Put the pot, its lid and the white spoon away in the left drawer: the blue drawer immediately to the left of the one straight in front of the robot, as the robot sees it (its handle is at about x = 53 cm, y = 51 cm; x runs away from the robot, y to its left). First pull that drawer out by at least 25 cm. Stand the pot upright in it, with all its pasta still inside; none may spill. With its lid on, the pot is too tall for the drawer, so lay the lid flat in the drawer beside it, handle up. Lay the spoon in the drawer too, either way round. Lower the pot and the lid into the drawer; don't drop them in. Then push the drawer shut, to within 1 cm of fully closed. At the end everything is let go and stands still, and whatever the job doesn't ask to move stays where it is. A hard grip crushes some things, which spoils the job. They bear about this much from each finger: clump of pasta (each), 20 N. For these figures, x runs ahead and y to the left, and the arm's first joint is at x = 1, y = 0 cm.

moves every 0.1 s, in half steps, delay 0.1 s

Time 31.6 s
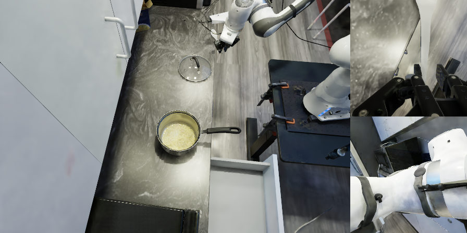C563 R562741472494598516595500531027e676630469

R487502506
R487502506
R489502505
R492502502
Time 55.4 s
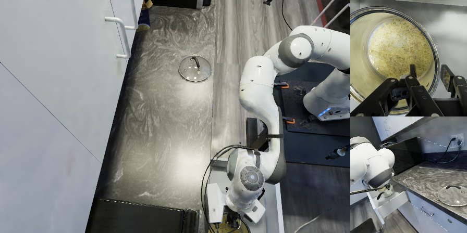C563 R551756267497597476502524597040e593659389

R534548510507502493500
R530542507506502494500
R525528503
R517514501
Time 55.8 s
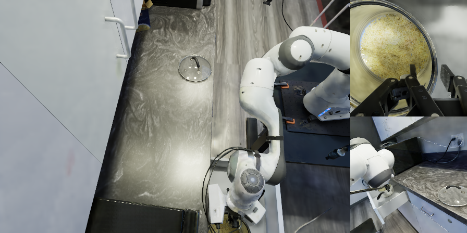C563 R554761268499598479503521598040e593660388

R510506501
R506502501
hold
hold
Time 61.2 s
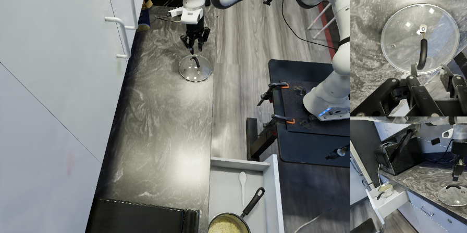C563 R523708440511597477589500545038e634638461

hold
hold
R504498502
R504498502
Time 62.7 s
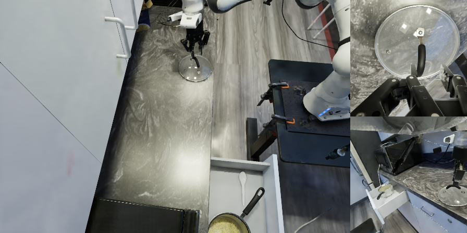C563 R525716440514596477591497542038e634639461

R495550480500508507500
R491540482501508509500
R488532481501506509500
R487528482501506509500
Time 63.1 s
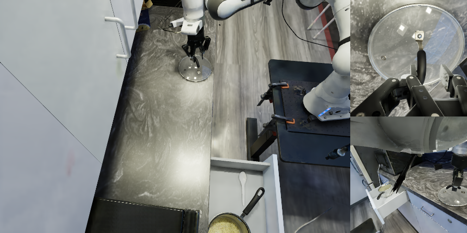C563 R526721439514596477591496541038e635640462

R488524484498506508462
R486520485498506508462
R485518488498506508465
R485516488500506507475
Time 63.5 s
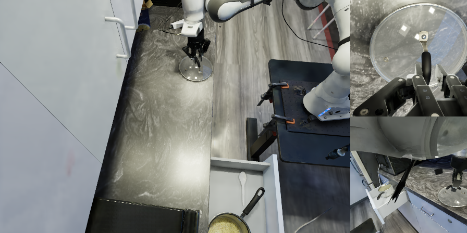C563 R526723439514596477591497541020e635641463

R488514488500506507485
R488514488500506507486
R486502490500506507486
R486490492500504507486
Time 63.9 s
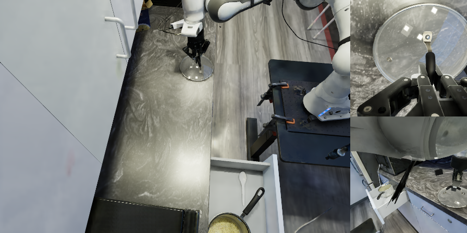C563 R526723439513596477591497540014e635641463

R486472497499502506490
R485454502499502506490
R486444504499502506490
R485440507
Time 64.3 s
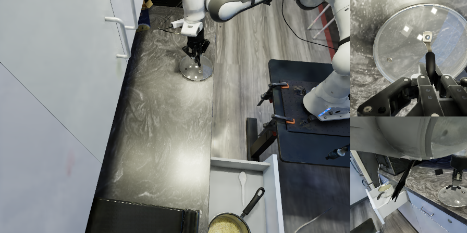C563 R525720439511597477592499540014e636641463

R491450508
R496462505
R499470503
R501474502
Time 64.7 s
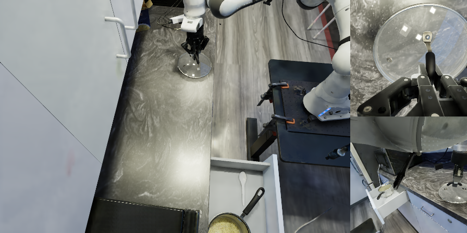C563 R523718439509597476592501539014e636640463

R501474502
R501474502
R501476502
R500482500
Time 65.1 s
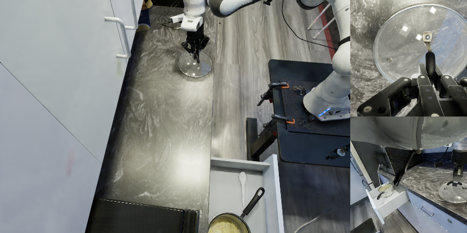C563 R524716440510597477592500539014e636640463

R500490500
R501496497
hold
hold
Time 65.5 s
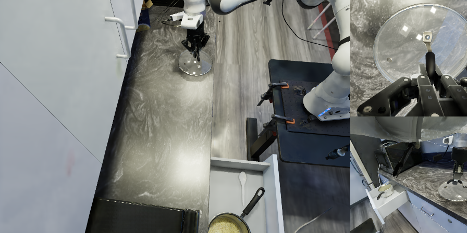C563 R524714440510597477592500539014e636639463

hold
hold
hold
hold
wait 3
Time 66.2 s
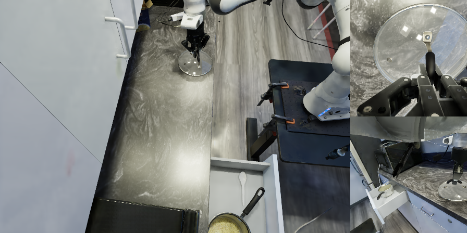C563 R524714439510597476592500539014e636639463

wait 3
R506500480500506500490
R514500461500510500490
R529500414500520500490
R543498375499528503490
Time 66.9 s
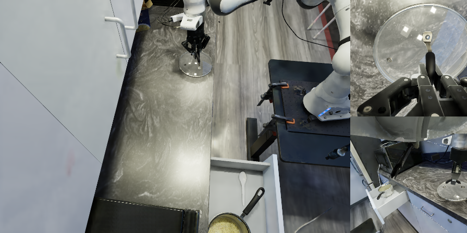C563 R524714437511596476593498536014e636639463

R556492343501532506490
R568488329501534506490
R576484326500534507490
R579480327500534507490e551468511
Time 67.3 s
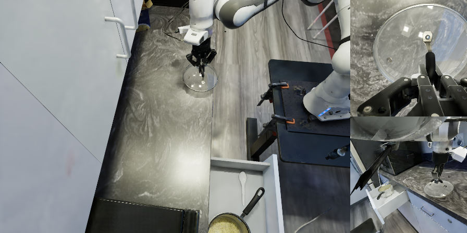C563 R530714414509596475598497520014e639636463

R578480330501534509490e542470507
R577480331501532509490
R574482334500532512490
R572484336501534513490
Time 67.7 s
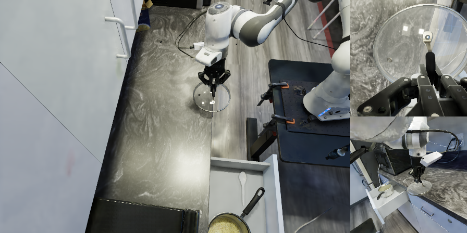C563 R543713384506596474600494501014e641631462

R573486340502534515490
R573486340504534514490
R572476338504534514490e486454466
R568466336501534513490e478452457
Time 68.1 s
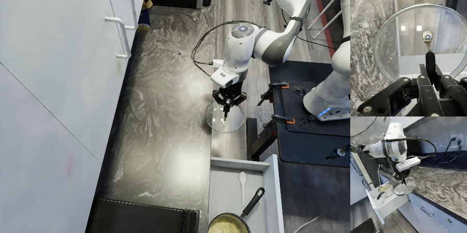C563 R555714361502597475598494482014e639626458

R562452335499532514490
R557444333498530515490
R547444337501530516490
R541450338501528516490
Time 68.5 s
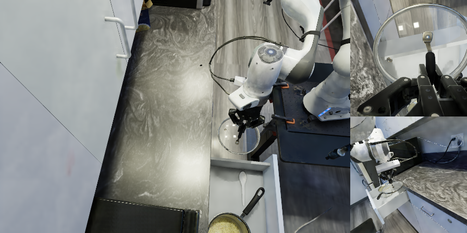C563 R564710340498597477594494467014e633620450

R529468353499526514490e458448409
R517482367497526514490e459458410
R495508388495526515490
R480532402494528513490
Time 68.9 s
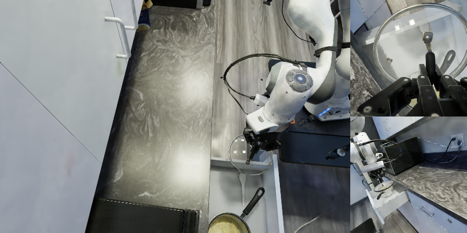C563 R572708319493598480588497453014e626613436

R465560413494532513490
R459578417493536511490
R454588425493538511490
R454594430493538511490
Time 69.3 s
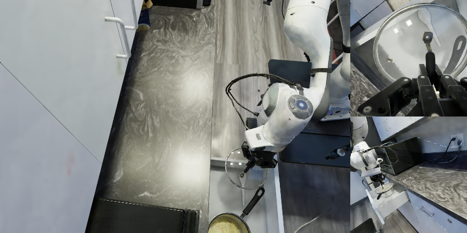C563 R568720309488598483578499437014e618611421

R454594437492536510490
R454596441493534507490e438558430
R458596446491532505490
R462602446490530504490
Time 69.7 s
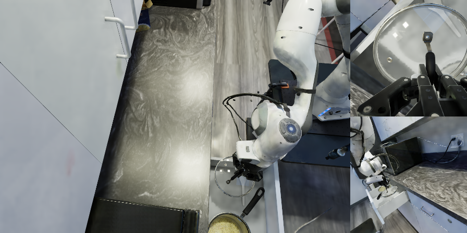C563 R560736305480597489562504422014e610615408

R466610448488526500490
R469614449487522498490
R475612452487516498490
R482612459489512497490
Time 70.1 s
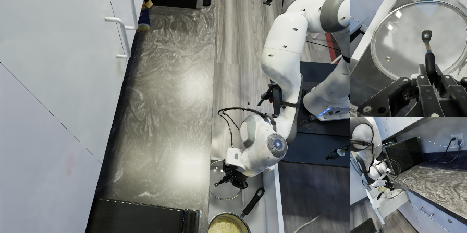C563 R551748302476597493548505412014e604624400

R497606464489506497490
R506588461488502496490
R517568459488498496490
R523554460489496497490
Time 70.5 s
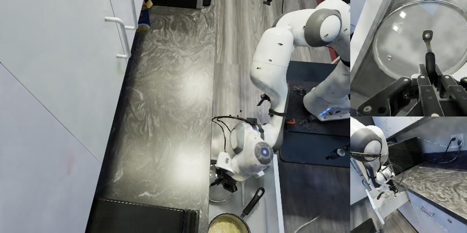C563 R545762302476597494541505409014e599633396

R528542462490494499522
R531538462490492499522
R535532465492492498522
R538532467491492496513
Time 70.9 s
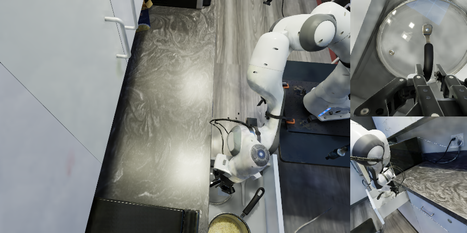C563 R543764301475597494541505409032e598636395

R540532470491492496500
R542534472492494495500
R542534472492494495500
R543534471492494495500
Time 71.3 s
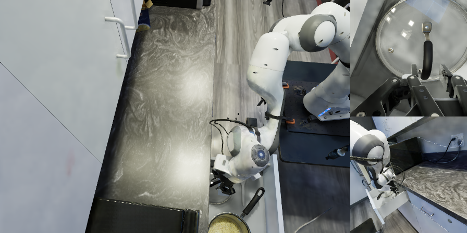C563 R543764301475596493541504409036e598637395

R539530476492494495500
R528520485495496496500
R517510494
R507500500
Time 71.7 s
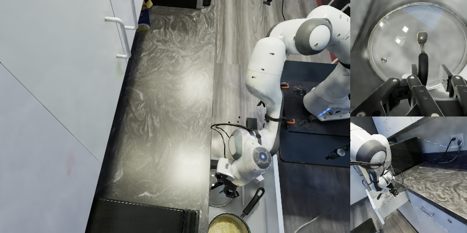C563 R548768297477597490543501410036e596640395

R501494502
R499492503
R499492506
R499492506
R499492506
R499492506
R500492504
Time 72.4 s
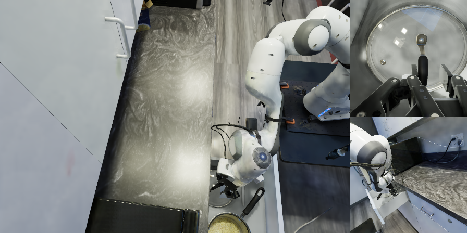C563 R548769297477597489543500410036e596641395

R502494503
R502496503
R502498503
hold
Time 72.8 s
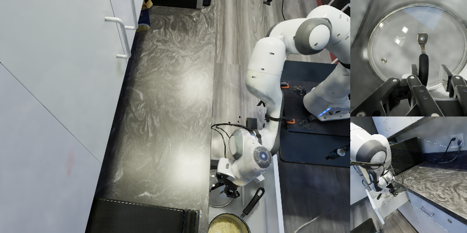C563 R548768297477597489543500410036e597640395

hold
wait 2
R505482504
R510462508
R527438514499502498500
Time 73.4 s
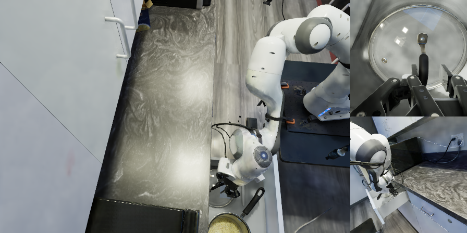C563 R549767297477597489544500410036e597639396

R541422521500504496500
R579418524495510491486
R607420525492514486486
R641426526487518482477
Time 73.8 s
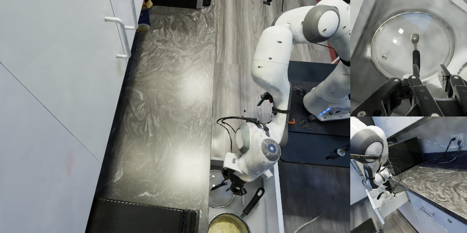C563 R555757298479597486541496409028e600631401

R658430527482522478487
R663424529485524479488
R662416530487524480500
R650418525492522484500e576412540
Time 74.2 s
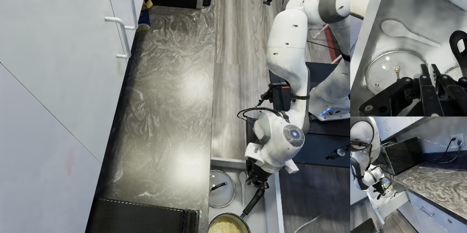C563 R582745300489597478529482406010e608619409

R637426521494520487500e574418529
R616454517497516488500
R598476515498514489500
R587510512504514491500
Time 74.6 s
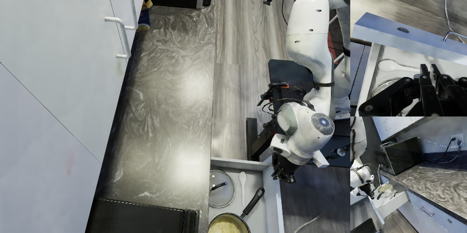C563 R601738304494597478520480404010e615611414

R583532510506514491500
R562538502514512496500
R539538495523510502500
R506530487527508509500
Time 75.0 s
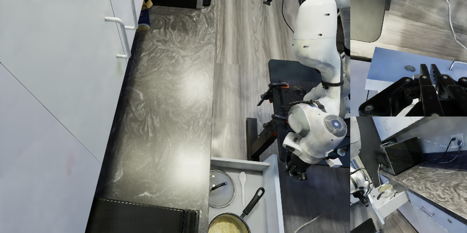C563 R617744308500599485512485402010e616609410

R484522482532506513500
R469530477523504511500
R463540474514502510500
R456540475507502507500
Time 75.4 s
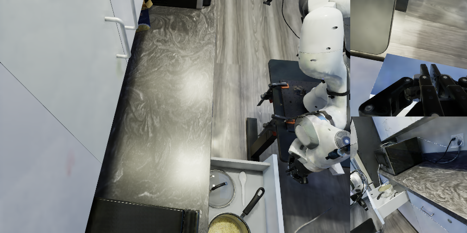C563 R619749310496600499510500401010e615609400

R450534479501502506500
R441520477
R439512477499500506500
R438508475
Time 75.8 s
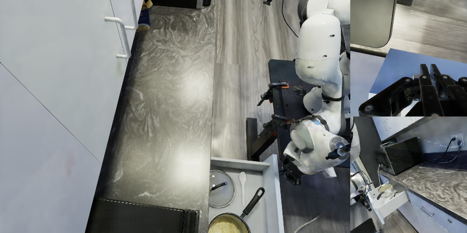C563 R614754311492600502508503400010e613610396

R438506475
R416506479503494512500
R388506482506492522500
R343508489511490538500
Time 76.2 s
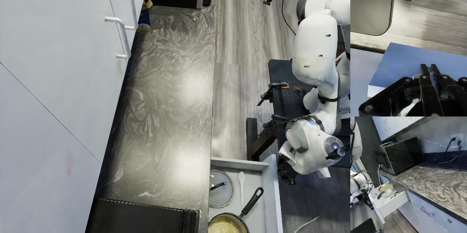C563 R608755311489599503508504400010e612611395

R307508492517490551500
R283506495521492560500
R273502497522494566500
R274498496522494566500
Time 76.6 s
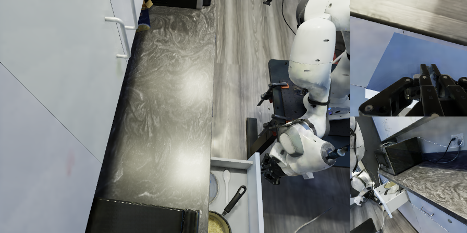C563 R588757313469595509510513401010e612612391

R281498496522494566500
R297500494520496558500
R312504492518496552500
R342506487513498537500
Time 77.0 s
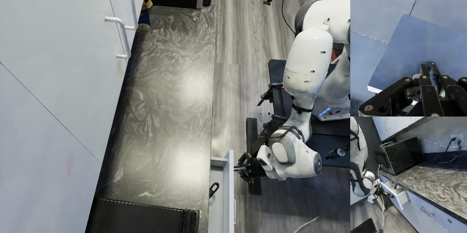C563 R557756317439577518507528404010e609616384

R367508486507498524500
R396510484506500513500
R418510485504498507500
R438512484505496504500
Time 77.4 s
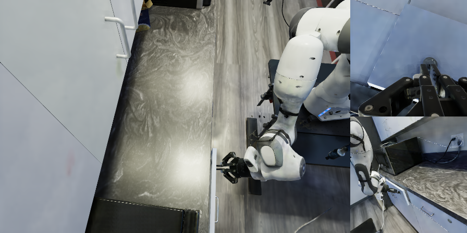C563 R542756318432571520502529404010e607620382

R452512483506496501500
R459514483506496501500
R461514482506494501500
R466514483506494501500
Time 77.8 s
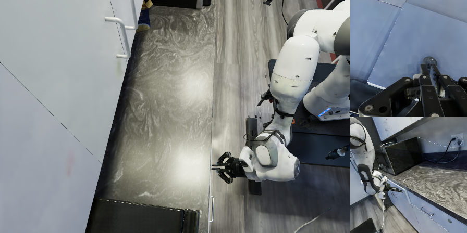C563 R539755318432570520502529404010e606622382

R471514483504494500500
R472514482504494500500
R474514481504494500500
R475514482504494500500
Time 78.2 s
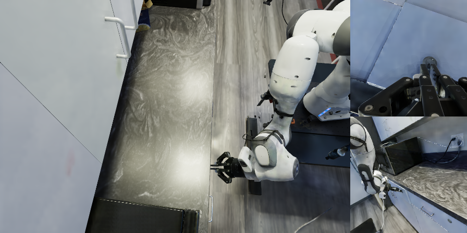C563 R538756318432570520502530405010e605623382

R476512484
R481510488
R487506494
R493502497
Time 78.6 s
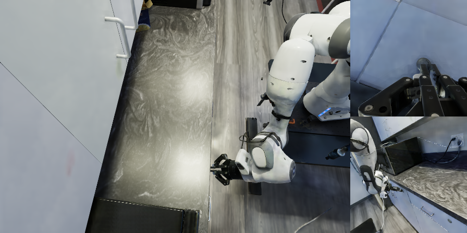C563 R536757316431570520504531405010e604625381

hold
R504496502
R504496502
R504496502
R504496502
R504496502
R504496502
R504496502
R504496502
R516488499500502500513
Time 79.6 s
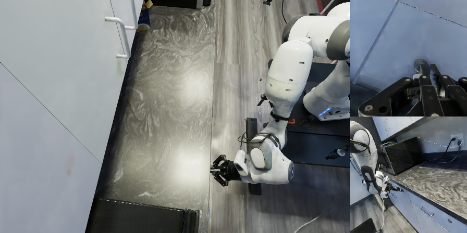C563 R535758315431570520505531405010e604626381

R529480498500502500513
R560460491500502500540
R590444489500502500531
R605436492502504499540
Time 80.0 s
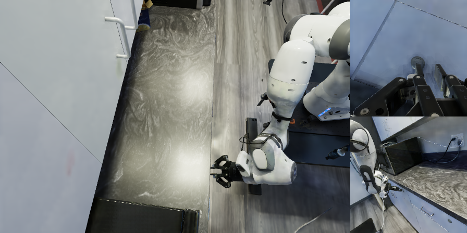C563 R537756313431570519506531405028e605624380

R608432497501504502540
R589444504501504502540
R572456510501504502536
R548472517501506502527
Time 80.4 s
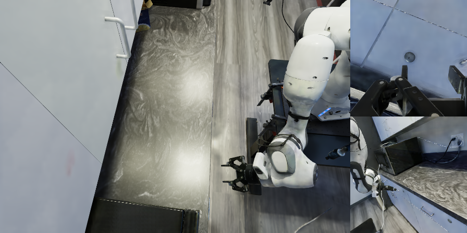C563 R551747309431570518507531405070e610616379

R530484519501506502517
R522492517500506500508
R518496515500506500500
R517496513500506500500
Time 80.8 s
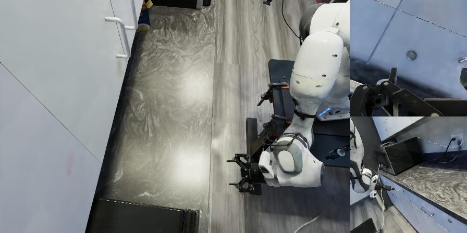C563 R552745310431570519507532405088e612613379

R517496513500506500500
R515496509
R511496507
R505496504
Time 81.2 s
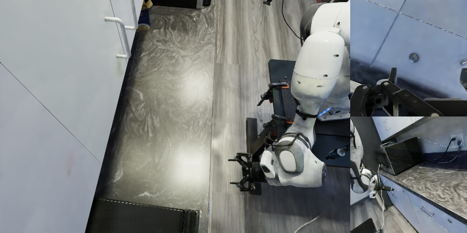C563 R555745311431569520504532405088e613613379

hold
hold
hold
hold
